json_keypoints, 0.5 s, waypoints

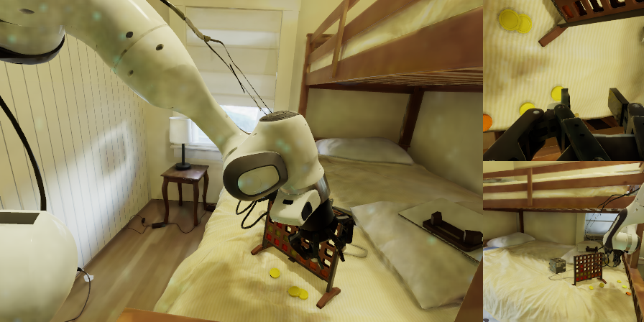R 508 -249 288, 26 -35 -90, 50 -75 43, 44. Camera 30 -280 641, 83 47 -30, 51 -86 5
{"arm": {"points": [477.2, -207.0, 395.7, 492.2, -224.9, 273.7, 524.5, -272.7, 301.5]}}

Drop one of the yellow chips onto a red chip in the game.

{"arm": {"points": [487.1, -222.0, 332.2, 468.0, -266.3, 217.7, 520.1, -297.4, 239.1]}}
